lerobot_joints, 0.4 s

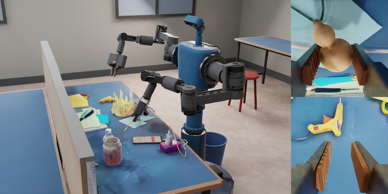R joints 10 -5 -90 108 78 -42, 387 -536 172, 38 28 -88, 60 -80 0, 19. L joints 6 98 -66 113 -70 -44, 391 -16 40, 36 -23 -91, 55 83 1, 31. Camera 950 1675 828, -32 -88 -34, -94 35 0
{"right_j1.pos": 9.6, "right_j2.pos": -4.6, "right_j3.pos": -90.2, "right_j4.pos": 107.9, "right_j5.pos": 78.3, "right_j6.pos": -41.5, "right_grip.pos": 28, "left_j1.pos": 5.6, "left_j2.pos": 98.1, "left_j3.pos": -65.8, "left_j4.pos": 112.7, "left_j5.pos": -69.8, "left_j6.pos": -43.7, "left_grip.pos": 46}

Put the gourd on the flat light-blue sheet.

{"right_j1.pos": 9.6, "right_j2.pos": -4.6, "right_j3.pos": -90.2, "right_j4.pos": 107.9, "right_j5.pos": 78.3, "right_j6.pos": -41.5, "right_grip.pos": 30, "left_j1.pos": 8.4, "left_j2.pos": 97.6, "left_j3.pos": -66.0, "left_j4.pos": 115.2, "left_j5.pos": -68.9, "left_j6.pos": -43.8, "left_grip.pos": 38}
